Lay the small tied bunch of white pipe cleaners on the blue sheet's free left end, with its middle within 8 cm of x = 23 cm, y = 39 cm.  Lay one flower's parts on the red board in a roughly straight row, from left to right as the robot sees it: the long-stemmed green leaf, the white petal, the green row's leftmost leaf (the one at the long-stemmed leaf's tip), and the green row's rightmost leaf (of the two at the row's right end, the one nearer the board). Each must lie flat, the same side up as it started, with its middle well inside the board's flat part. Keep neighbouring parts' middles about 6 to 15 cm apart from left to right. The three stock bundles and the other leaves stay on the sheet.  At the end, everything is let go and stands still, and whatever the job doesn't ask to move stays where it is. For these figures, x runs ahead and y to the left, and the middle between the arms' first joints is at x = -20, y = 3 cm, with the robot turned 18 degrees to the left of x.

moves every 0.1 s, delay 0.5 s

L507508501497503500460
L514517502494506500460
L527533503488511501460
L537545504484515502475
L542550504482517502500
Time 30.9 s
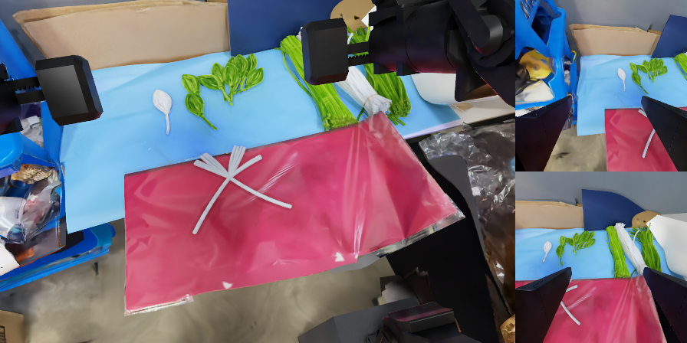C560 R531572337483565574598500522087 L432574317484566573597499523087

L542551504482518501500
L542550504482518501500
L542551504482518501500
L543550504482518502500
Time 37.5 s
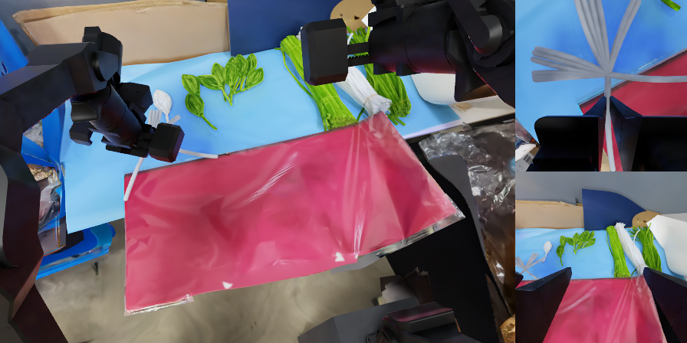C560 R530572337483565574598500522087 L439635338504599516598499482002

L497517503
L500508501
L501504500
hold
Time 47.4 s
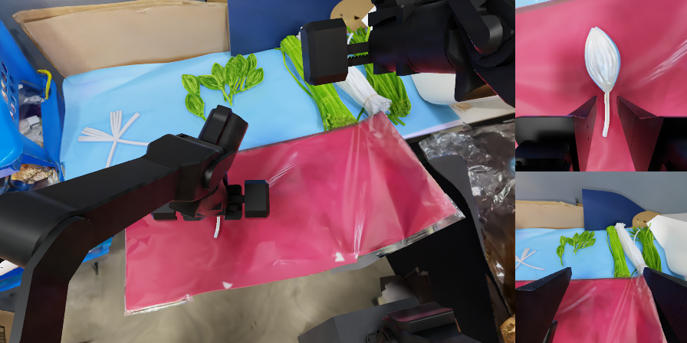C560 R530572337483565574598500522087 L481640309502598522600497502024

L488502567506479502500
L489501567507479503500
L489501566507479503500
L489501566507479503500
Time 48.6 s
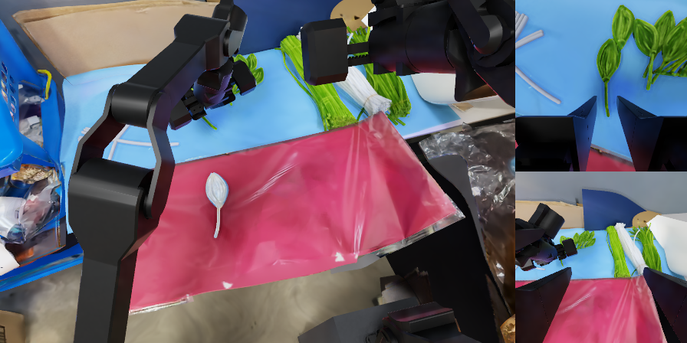C560 R530572337483565574598500522087 L471634365475591532580501560024

hold
hold
L499508502
L497518503499500499500
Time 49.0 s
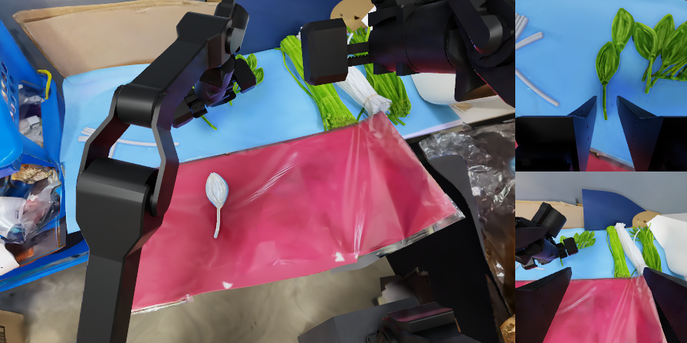C560 R530572337483565574598500522087 L471634366475591532580500560024

L496523504498500498500
L495523504
L496517504
L498513503499500499500
L499506501
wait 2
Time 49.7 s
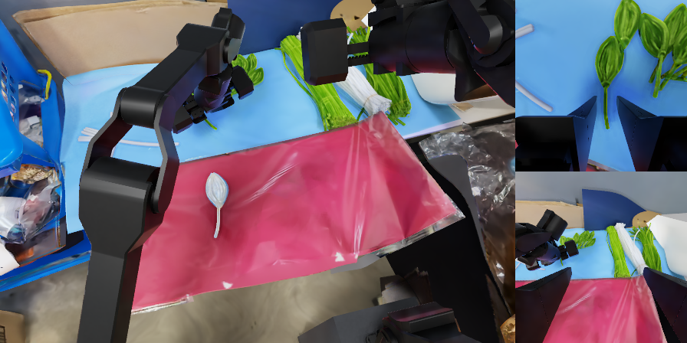C560 R530572337483565574598500522087 L470642367477592531580500560024

hold
hold
hold
hold
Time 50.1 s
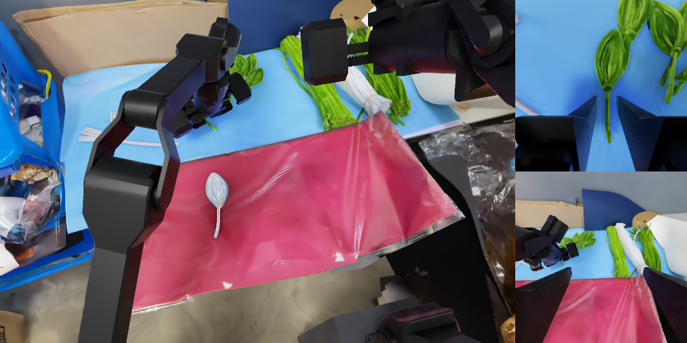C560 R530572337483565574598500522087 L469646367478593530580500560024

hold
L501499500500501500495
L500499500500500500495
L500501500500500500492
L500501500500500500493
L500500500500500500494
L501499500500500500495
L500500500500500500495
hold
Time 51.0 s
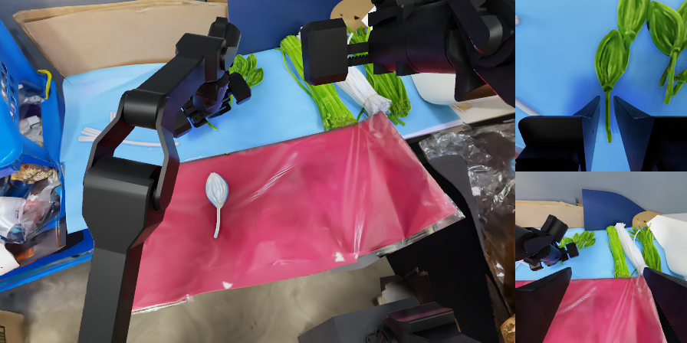C560 R530572337483565574598500522087 L469645367478593530580500560015

hold
hold
L501490498
L502480496
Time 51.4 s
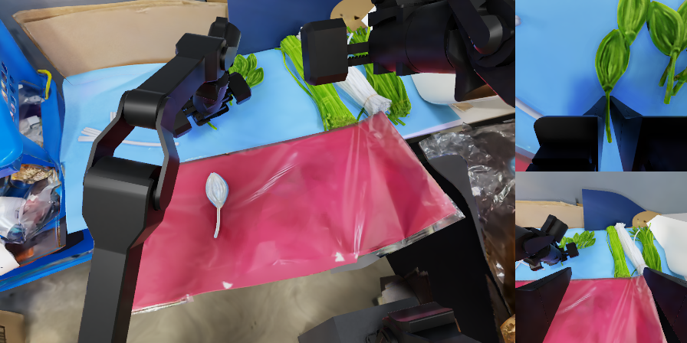C560 R530572337483565574598500522087 L469645367478593530580500560003

L503471496
L505467495
L502480497
L500493499
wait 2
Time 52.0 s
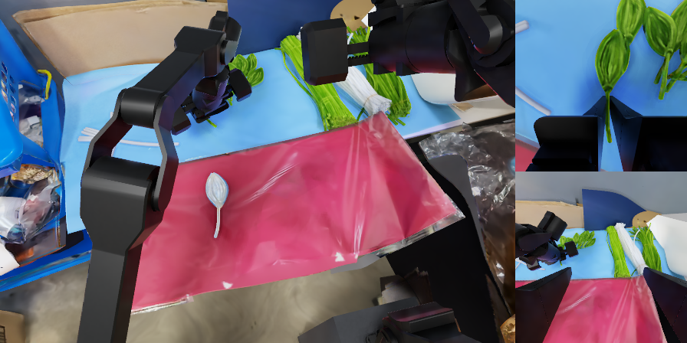C560 R530572337483565574598500522087 L470639366478593530580500559003

hold
hold
L498501488499501500500
L495501476499503500500
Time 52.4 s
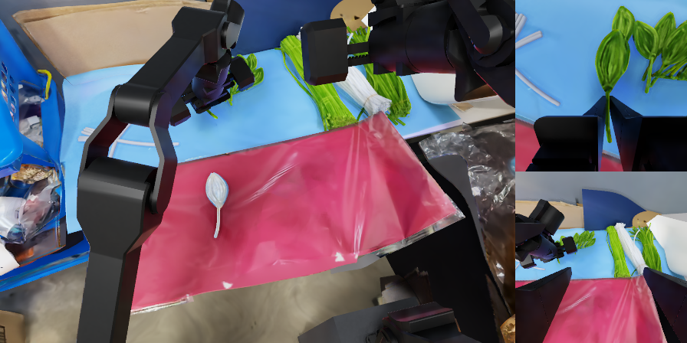C560 R530572337483565574598500522087 L471634365478593530580500559003

L491501456499506500500
L489500441499508499500
L488500432498508499500
L488500432498509499500
L488500433498509499500
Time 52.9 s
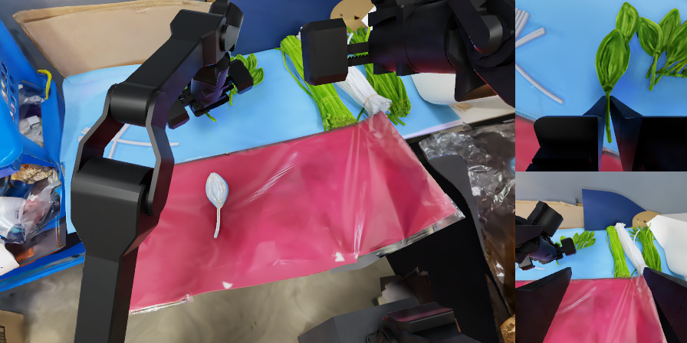C560 R530572337483565574598500522087 L470634361478593529581501559003

L488501433498509499500
L489503440498507499500
L490505447498507499500
L493515466499505499500
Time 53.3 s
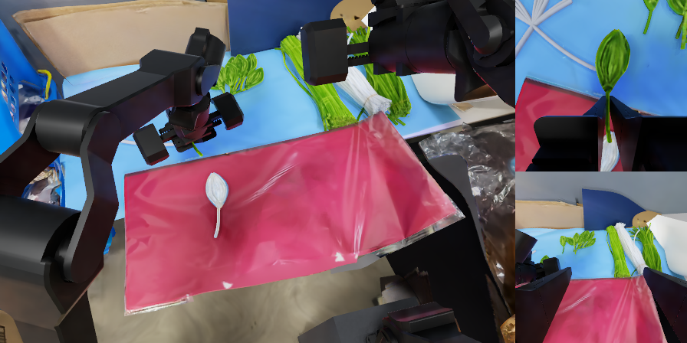C560 R530572337483565574598500522087 L465633336483594530587501549003

L494524481
L497521494
L499515499
L500507501
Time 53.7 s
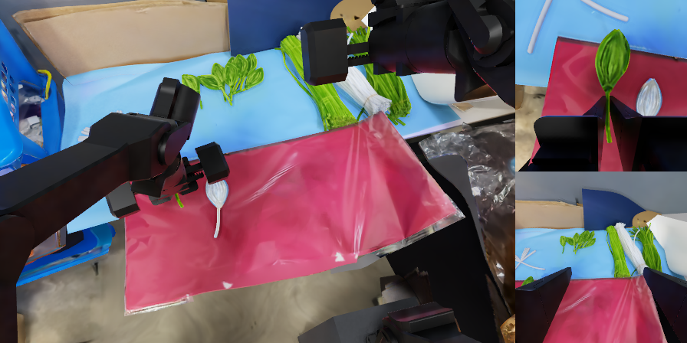C560 R530572337483565574598500522087 L461633312488595529592500540003

L500503500
hold
hold
hold
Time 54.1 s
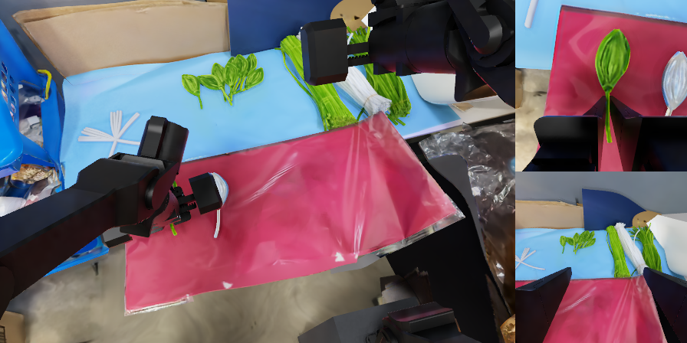C560 R530572337483565574598500522087 L459640307489595529593499538003

hold
R492508506499500500460 L501500501499501500522
R483516511498499499460 L500500501499501500522
R468529522496498499460 L501490499500500500514
R459537529495498499474 L501480497
R453542532494498499495 L495462495502501501500
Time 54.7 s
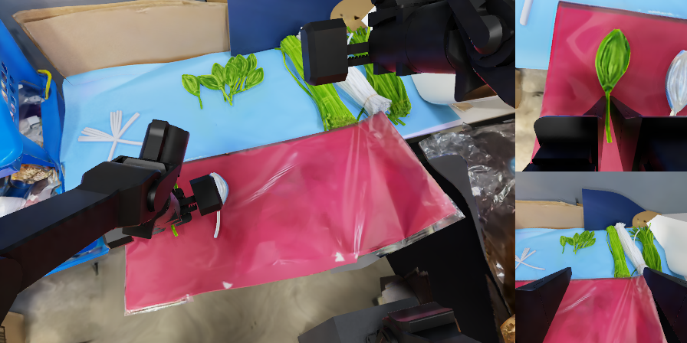C560 R530572337483565574598500522087 L459642307489595529593499538003

R453542532494499498500 L489449493503502502500
R453542532494498498500 L480443492505503502500
R454542533494498499500 L474444492506504503500
R454542533494498499500 L471445492507505503500
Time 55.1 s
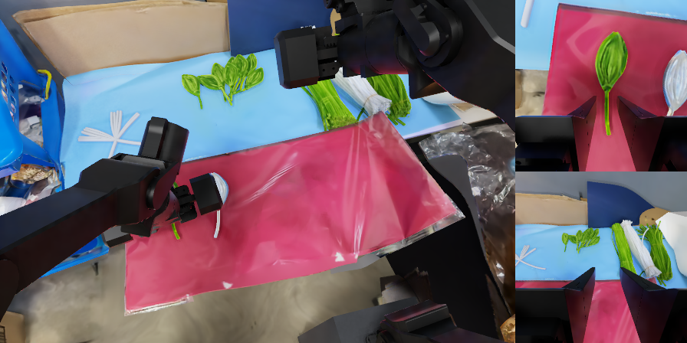C560 R519583344482569570597500525026 L459638306489595528593500537025

R453542533494499499500 L472444492507505503500
R453542532495498499500 L472445493507505503500
R453541532495498499500 L473447493506504503500
R453542532494498498500 L479459494505503502500
